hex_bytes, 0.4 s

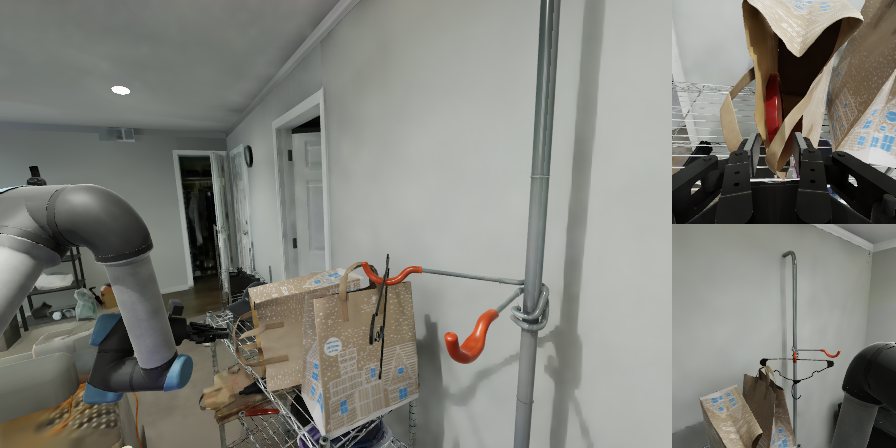R -359 441 791, 77 36 53, 60 -11 -79, 31. Camera 525, 0 15 99, 100 3 0

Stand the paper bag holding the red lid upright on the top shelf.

53C791933674869709A25
